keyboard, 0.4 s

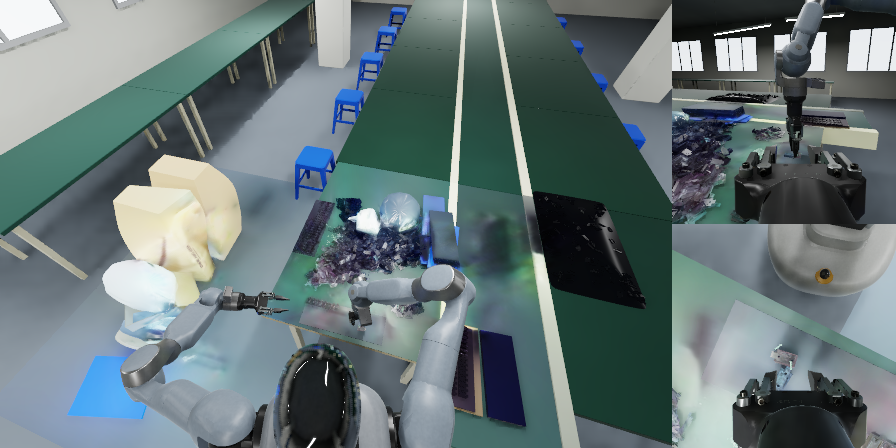R 79 1258 467, 0 100 0, -99 0 -17, 41. L -222 1100 487, 99 17 0, -1 1 -100, 43. Camera 1284, -1 77 64, 100 2 0

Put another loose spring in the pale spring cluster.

R> d1 f8 s5 x21 L> x1
